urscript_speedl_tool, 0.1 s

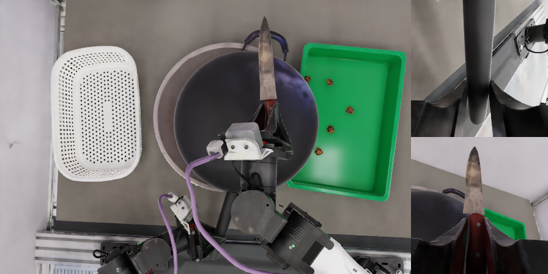R 45 550 74, 5 11 99, 91 -42 0, 23. L -65 773 -209, 83 48 29, 56 -73 -39, 28. Camera 857, -12 99 4, 99 12 0

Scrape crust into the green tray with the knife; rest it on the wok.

speedl(in_tool([-0.005, -0.088, 0.021, -0.01, -0.03, 0.17]), a=5) # right
rq_move(219) # right
speedl(in_tool([0.000, 0.000, 0.000, 0.00, 0.00, 0.00]), a=5) # left
rq_move(255) # left
